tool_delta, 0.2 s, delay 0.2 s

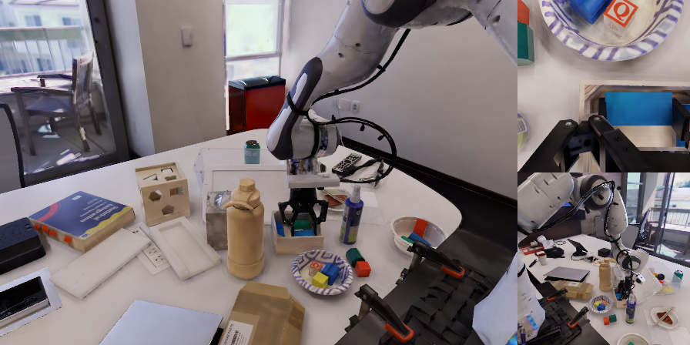R 139 590 740, 6 91 -41, -100 2 -9, 59. Camera 639, 1 47 88, 100 -2 0

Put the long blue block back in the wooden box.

R493509499497500501515
